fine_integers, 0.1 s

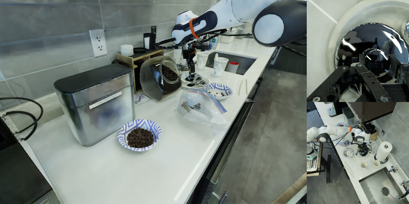R 747 -52 45, -12 -24 -96, -89 46 -1, 43. Camera 78 559 412, 74 -38 -55, -45 -89 0
74749,-5169,4504,15039,-24897,2153,4282

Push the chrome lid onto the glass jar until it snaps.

73799,-4422,10241,14846,-25330,1952,324
